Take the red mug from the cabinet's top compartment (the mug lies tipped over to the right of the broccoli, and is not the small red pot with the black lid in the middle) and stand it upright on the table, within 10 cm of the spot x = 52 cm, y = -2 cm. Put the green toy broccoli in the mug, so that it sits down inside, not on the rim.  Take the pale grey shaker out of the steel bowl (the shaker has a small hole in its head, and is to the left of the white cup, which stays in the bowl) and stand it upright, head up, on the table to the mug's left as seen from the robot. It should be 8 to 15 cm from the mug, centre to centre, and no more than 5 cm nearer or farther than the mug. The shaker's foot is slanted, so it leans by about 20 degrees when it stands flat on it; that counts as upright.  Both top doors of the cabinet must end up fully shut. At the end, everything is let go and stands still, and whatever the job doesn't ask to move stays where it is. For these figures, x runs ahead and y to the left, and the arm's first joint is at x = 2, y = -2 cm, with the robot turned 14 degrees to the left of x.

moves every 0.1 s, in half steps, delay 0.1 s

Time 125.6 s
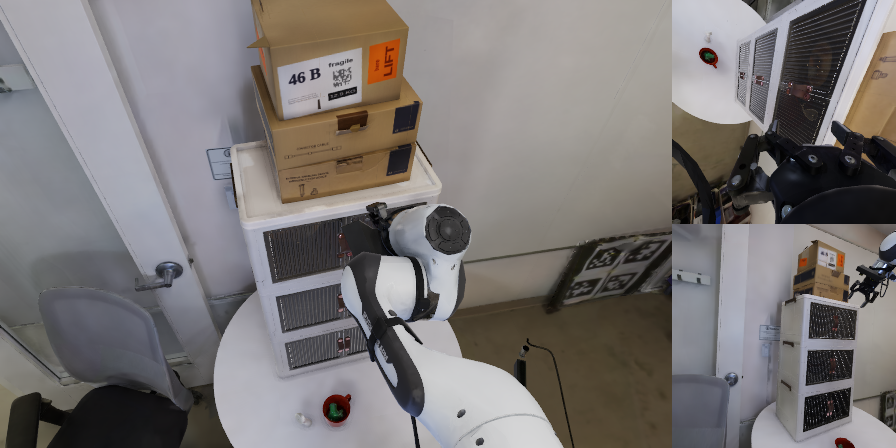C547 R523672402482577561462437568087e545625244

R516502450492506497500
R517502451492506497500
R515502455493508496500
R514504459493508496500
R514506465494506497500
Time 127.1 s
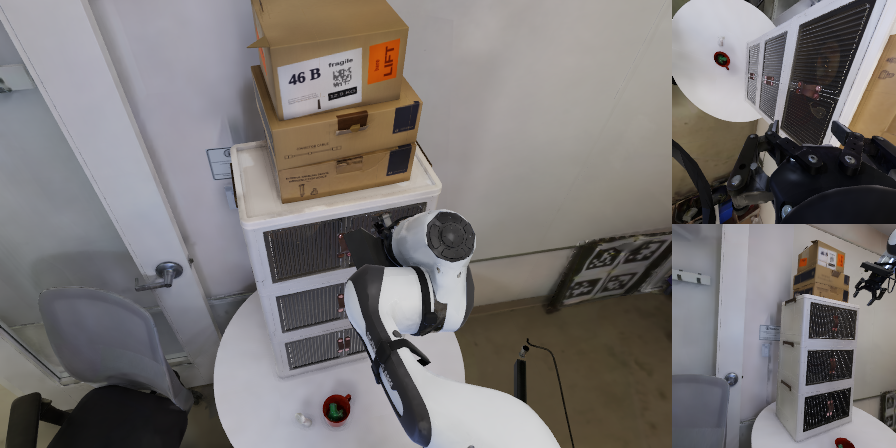C547 R525671394485580558464441572087e545626237

R500500506
R500500506
R500500506
R500500506
R500500506
R500500506
R500500506
R500498506
R500498506
R500496506
R500496506
R501496504
hold
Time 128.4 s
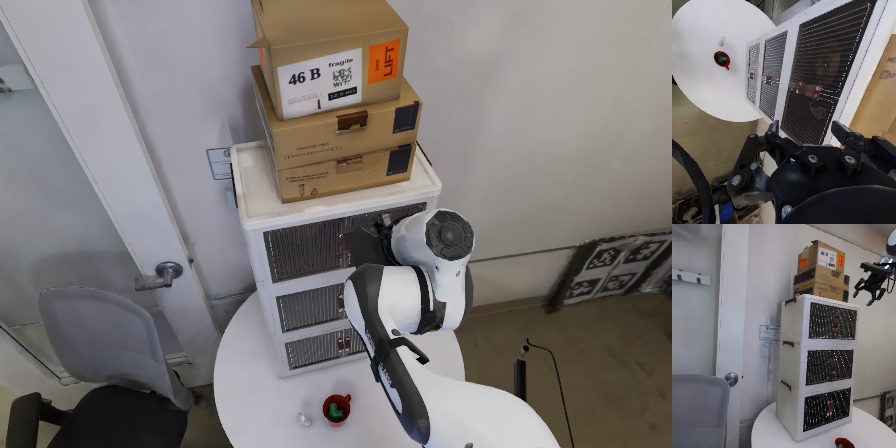C547 R525671394485580558464441572087e545626238

hold
hold
hold
hold
hold
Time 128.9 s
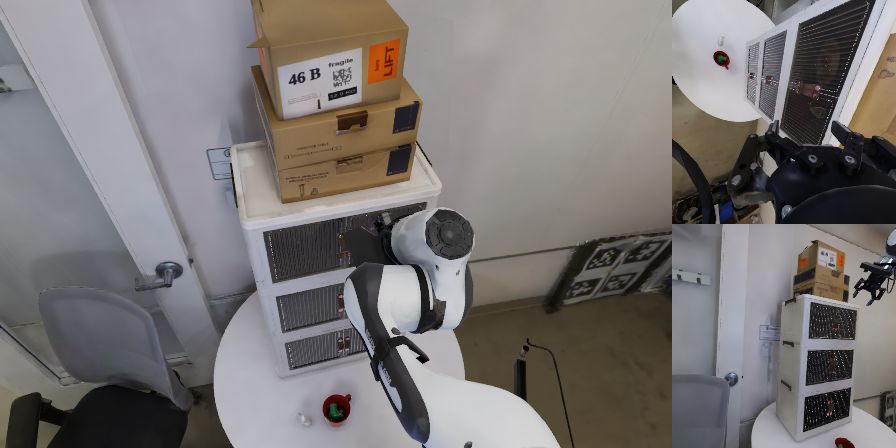C547 R525671395485580558464441572087e545626238

done
